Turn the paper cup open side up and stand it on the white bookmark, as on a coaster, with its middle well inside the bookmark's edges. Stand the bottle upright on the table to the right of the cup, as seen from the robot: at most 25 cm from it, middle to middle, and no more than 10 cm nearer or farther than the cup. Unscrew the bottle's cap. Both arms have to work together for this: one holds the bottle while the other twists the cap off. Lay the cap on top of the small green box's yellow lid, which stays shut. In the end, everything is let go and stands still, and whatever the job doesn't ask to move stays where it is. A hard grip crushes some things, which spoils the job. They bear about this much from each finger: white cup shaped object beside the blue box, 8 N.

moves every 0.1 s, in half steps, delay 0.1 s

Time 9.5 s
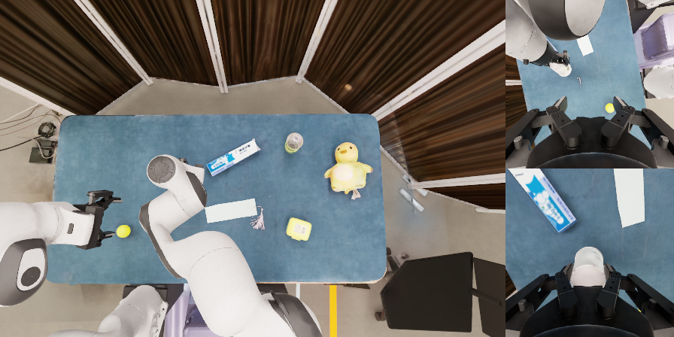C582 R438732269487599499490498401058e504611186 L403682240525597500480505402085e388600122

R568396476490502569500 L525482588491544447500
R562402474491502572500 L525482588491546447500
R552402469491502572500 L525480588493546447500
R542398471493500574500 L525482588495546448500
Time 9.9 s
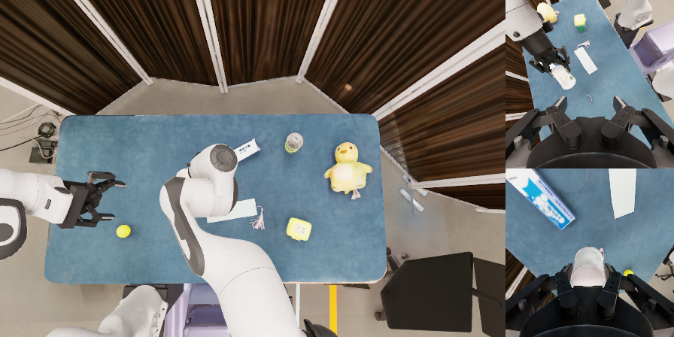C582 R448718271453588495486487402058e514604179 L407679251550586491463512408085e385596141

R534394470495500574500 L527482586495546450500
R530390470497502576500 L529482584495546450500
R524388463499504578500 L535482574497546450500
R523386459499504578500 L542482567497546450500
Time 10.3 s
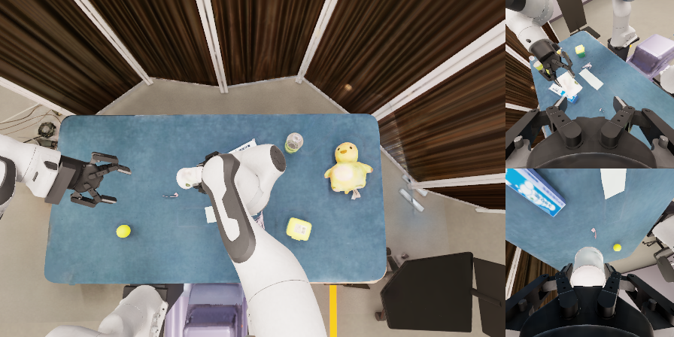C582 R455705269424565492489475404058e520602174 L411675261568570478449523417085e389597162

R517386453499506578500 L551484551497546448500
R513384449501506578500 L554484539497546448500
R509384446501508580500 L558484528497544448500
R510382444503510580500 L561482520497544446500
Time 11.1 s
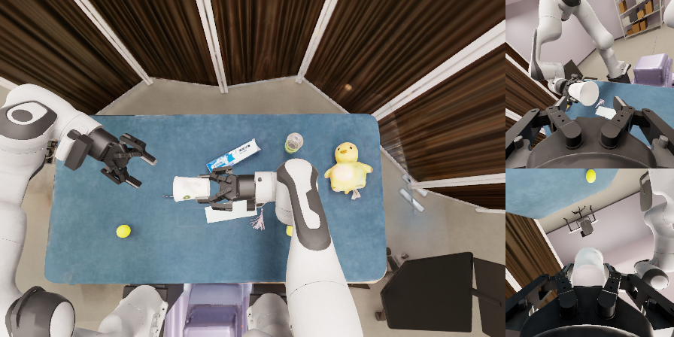C582 R460679257400493497506460408058e527602172 L431668267578529445438552441085e396610196

R517400457504516566500 L572478507498546440500
R518410465506516559500 L570480506498546440500
R516426475507516547500 L562482506500542444500
R515438481508514537500 L552484507499540450500
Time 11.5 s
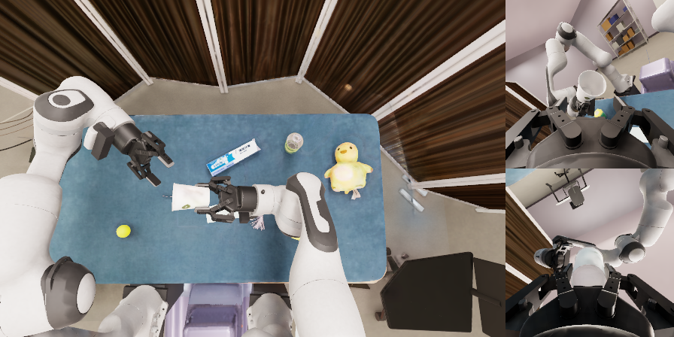C582 R462668251407464502514459410058e529602172 L444664265569507428444568453085e398619207

R513452489510514525500 L536488508501532460500
R510460493511512517500 L521490509502524468500
R510464497511512513500 L505494510501516478500
R508466499513510511500 L493496510501510486500
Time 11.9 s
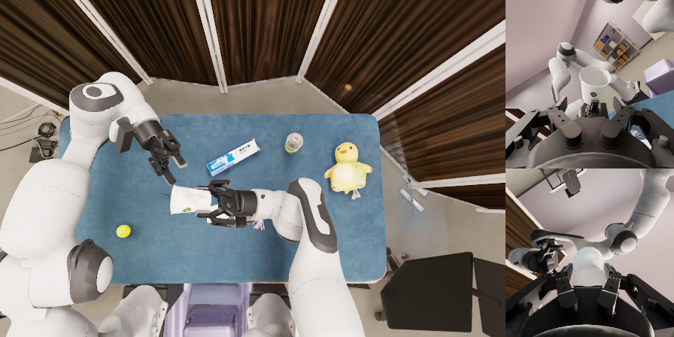C582 R462665250410457504516458410058e529602172 L452662265558495419451577460085e401628214

R508466499513510511500 L487496509501506490500
R508466499513510511500 L488496507501504492500
R506474496509508509500 L490496505501502492500
R502484496506506504500 L492498503499502492500
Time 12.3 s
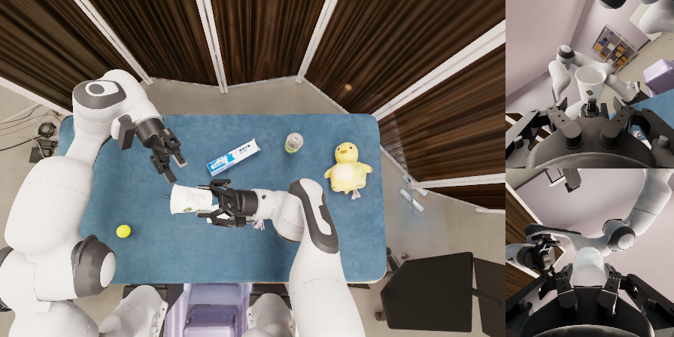C582 R463663250412453505515462409058e529602172 L452662266557495418452579462085e401631216

R498490494 L496500504498502494500
R498494496
R498496496
hold
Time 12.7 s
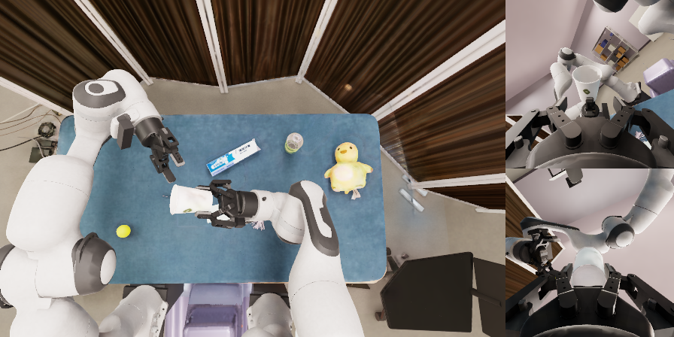C582 R464661249413451506514464408058e529601171 L451662266556492417454580461085e400632217

hold
hold
hold
hold
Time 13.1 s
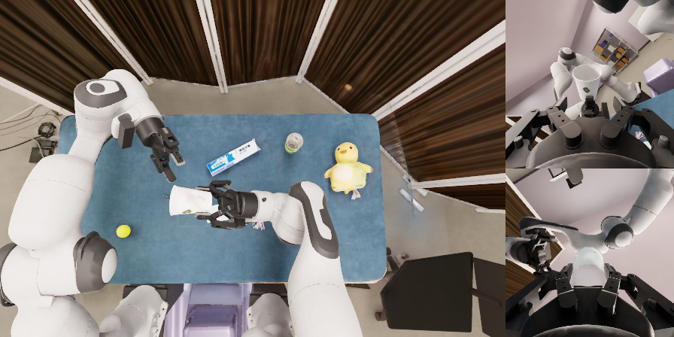C582 R464661249412452506513465407058e528601170 L451662267555492417454580462085e400632217

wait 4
L511492481
L522488463
L538480436
L554478413
L560482406
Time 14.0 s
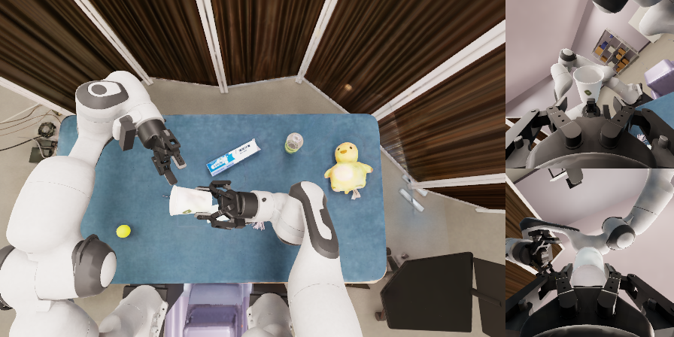C582 R464661249412452506513464408058e528601170 L453660264554491417454580462085e401630215

L560490406504496504500
L547498419504494504500
L534506434504494504500
L519510455504492504500
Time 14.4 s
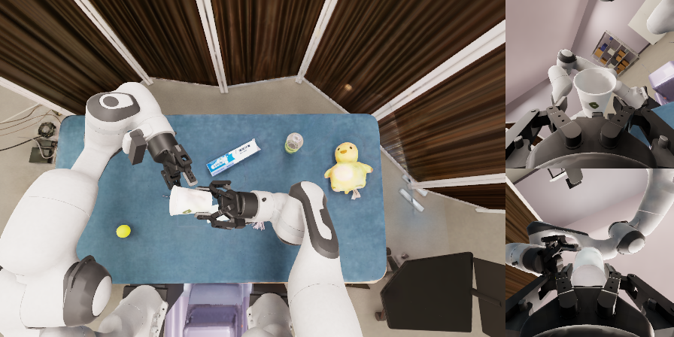C582 R464661249412452506514464408058e528601170 L461656253553490416454580462085e404621208

L510514471504494504500
L505516480504494504500
L505516484504494504500
L507516486506494504500
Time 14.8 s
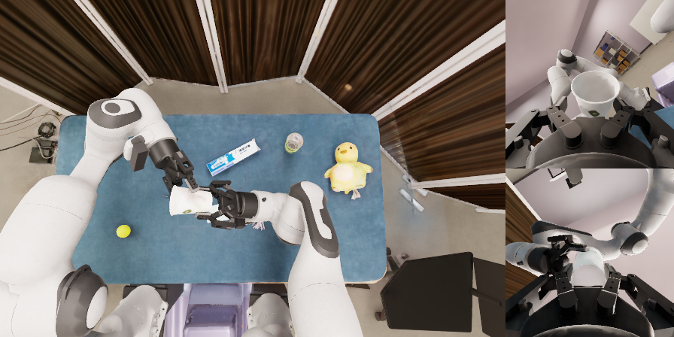C582 R464661249413452506514464408058e528601170 L462656250553489416455580461085e404618205

L507514488506496504500
L505510488504496504500
L505504490
L504502494
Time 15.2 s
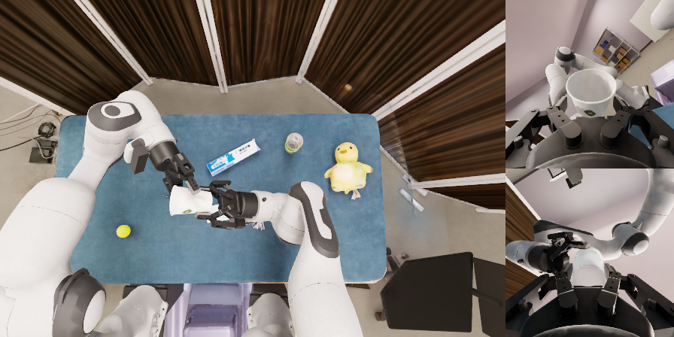C582 R464661249413452506514464408058e528601170 L462658249555492417454580461085e404617204

L502502496
hold
hold
L500502504
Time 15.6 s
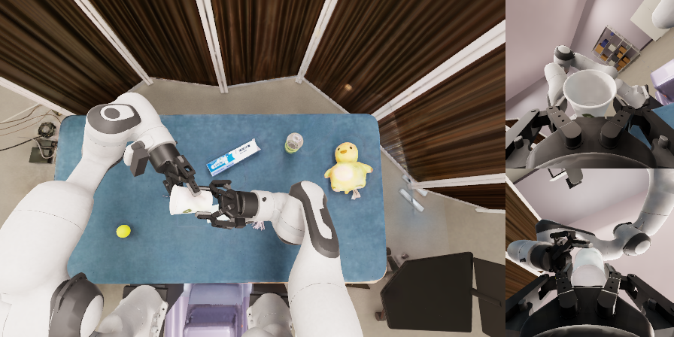C582 R464661249413452506514464408058e528601171 L463658248556492417454580461085e404616202

L500502504
L500500504
L500500504
L500500504
L500500504
L500500504
L500500504500502500479
L500500504500502500479
L500500504500502500482
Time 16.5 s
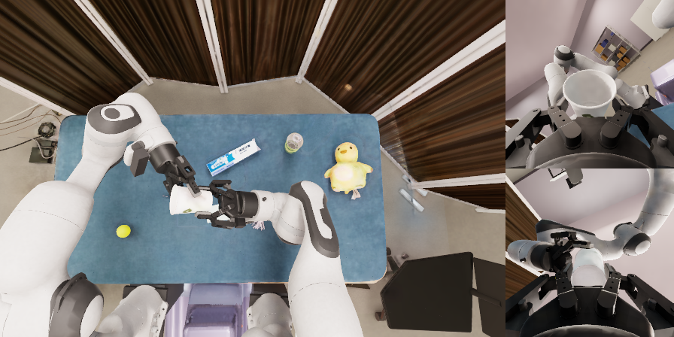C582 R464661249413452506514464408058e528601171 L463658248556492417454580461077e404616202

L500500504500502500492
L492496503
L484492505
L476488502
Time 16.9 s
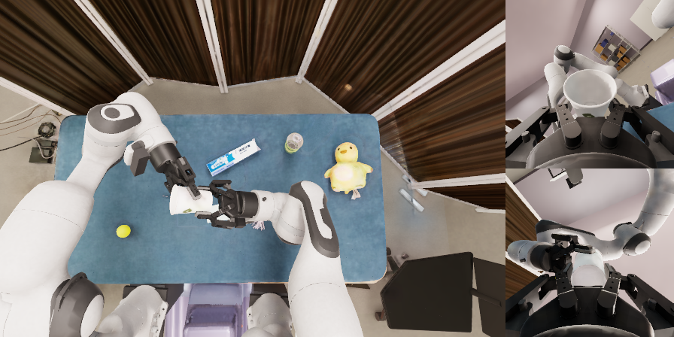C582 R464661249413452506514464408058e528601171 L463658248556493417454580462064e404616202

L468484502
L462480502
L460478499
L466480498
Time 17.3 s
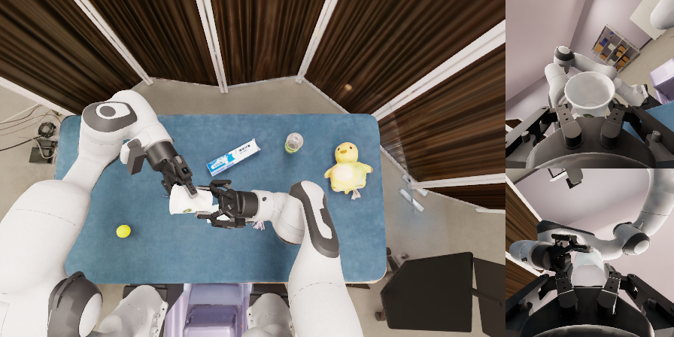C582 R464661249412452506514464408058e528601171 L461657249556493418454580462064e403616203

L470480496
R504502500 L474482496
R504502500 L474482494
R504502500 L476482494
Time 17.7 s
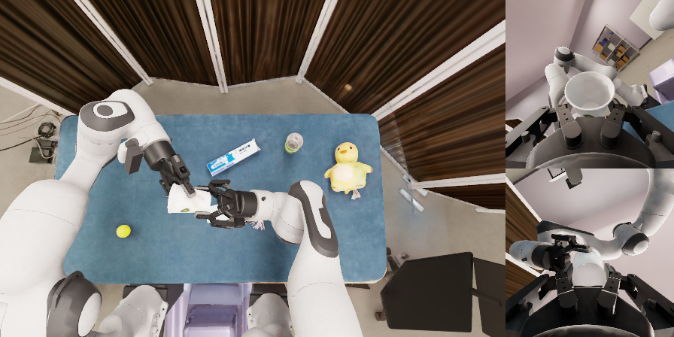C582 R463661249412452505514464408058e528601171 L460657250556494418454580462064e403616203

R504502500 L476484494
L482488495
L492494497
R498500496 L500498496
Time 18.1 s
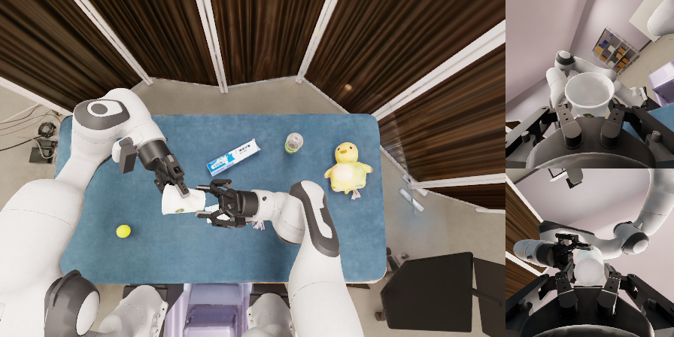C582 R464661250413452506513464408058e528601171 L457655249555492417454580462064e402616203

R496498496 L506498496
R496498496 L506500496
R498498496 L506500496
R498498496 L506500496
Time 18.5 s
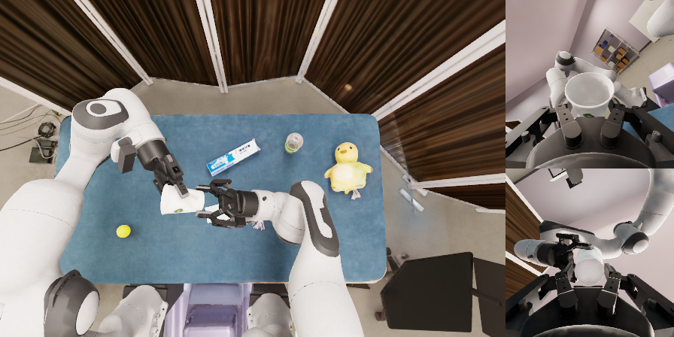C582 R464661250413452506513464408058e528601171 L456655249555492417454580462064e402616203

R498498496 L504500496
R498498496
R498498496
R498498496
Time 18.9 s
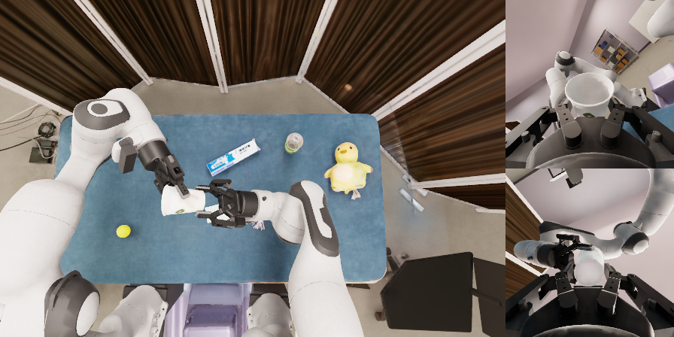C582 R464661250413452506514464408058e528601171 L457654249555492417453580462064e402616203

hold
hold
hold
hold
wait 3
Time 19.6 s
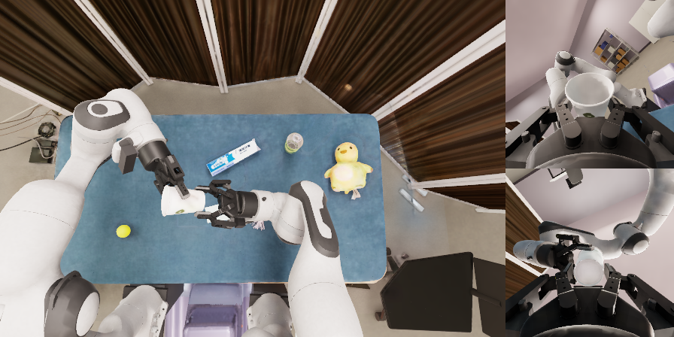C582 R464661249412452506514464408058e528601171 L457655249555492417453580462064e402616202

hold
hold
hold
R500500500500500500527
R500500500500500500527
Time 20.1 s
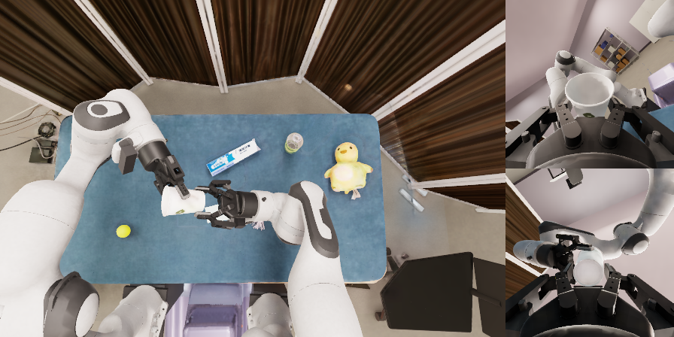C582 R463661249412452506514464408059e528601170 L457655249555492417453580462064e402615202

R522512499500500500525 L478488503
R542524499500500500516 L458476505
R576538495500500494508 L452494501499496510500
R607548495501500488500 L454514497497492520500
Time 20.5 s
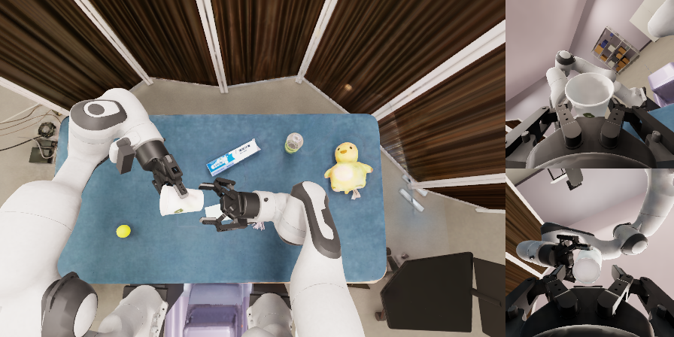C582 R466662249412454506513463408085e529601170 L455654249556493418453580462064e401615202

R615538493502500468500 L489560487492488536500
R613522493503498452500 L527600480489482547500
R601506492504496434500 L558628474486480555500
R589498492503494422500 L572642467486478559500
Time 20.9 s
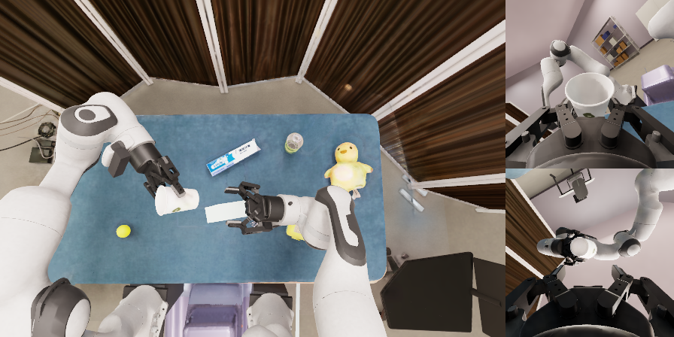C582 R483668246406467506508462408085e531600167 L453664249563503422443569456064e400613199

R583492491501494414500 L574644465486476563500
R581492491500496412500 L570644466486476563500
R581496491500498412500 L566640468488474565500
R583498491501498414500 L564638470488474565500
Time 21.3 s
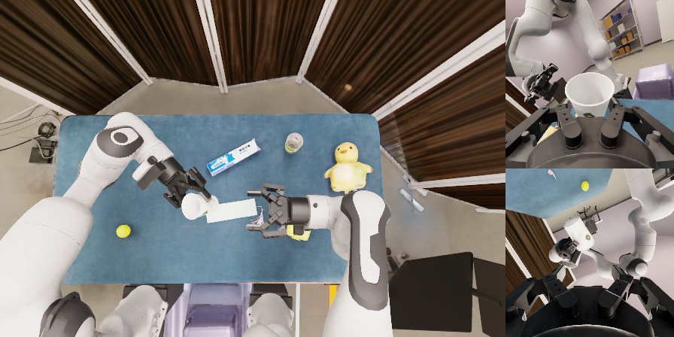C582 R496668244400506502495462408085e523596154 L465687245568519429430546445064e405610195

R585500491501498416500 L564638472488474565500
R589500494501498418500 L564638472488474563500
R590498496501498418500 L562640474488478559500
R592496496501498418500 L560642478489478553500
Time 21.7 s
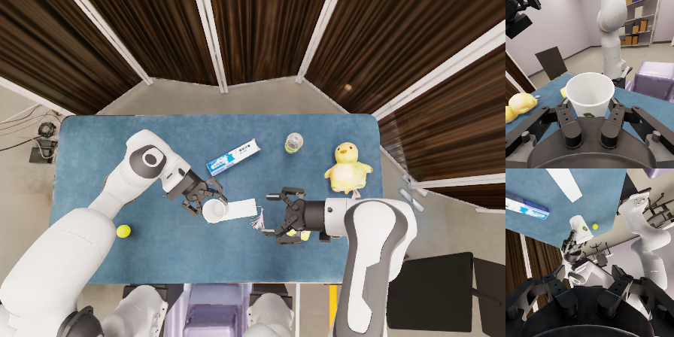C582 R509669241412547501482467407085e514595143 L474710241567539437427518434064e410609192

R592494498501500418500 L545644487492484538500
R590494498501498418500 L530648496492490524500
R592494498501498418500 L520628505493494512500
R594492496503498420500 L515608513494494504500
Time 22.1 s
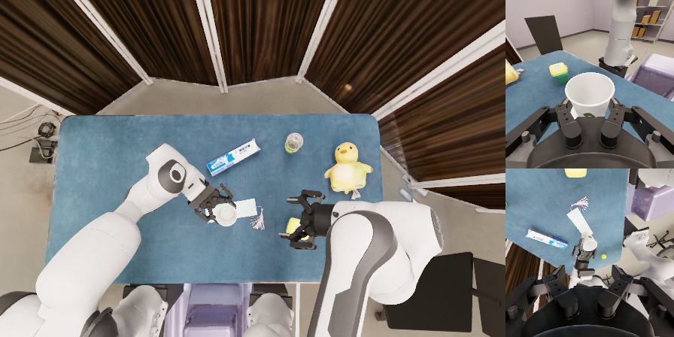C582 R523669239438579499472477407085e506596137 L479730237562551440430502429064e415612194

R596492496503498422500 L519568517496496498500
R596490496503498424500 L523536521498498494500
R586490497502498432500 L524514526500498494500
R576492499504498442500 L524504526501498492500
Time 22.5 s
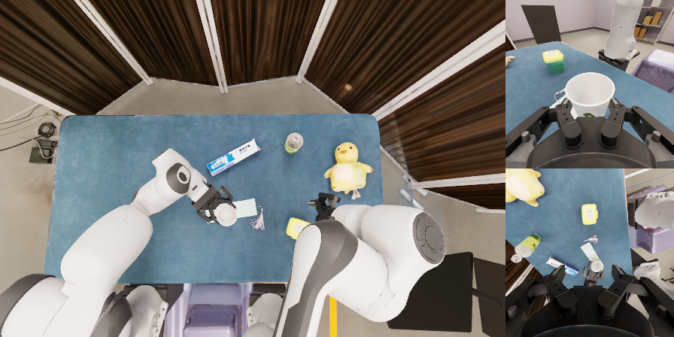C582 R537668237474597498467489406085e499598132 L478741236561551440431497428064e418617199

R558496498503498456500 L525504524501498492500
R546500499504498466500 L523506519500498494500
R530502502503500478500 L517508515
R518502503503500488500 L511508511
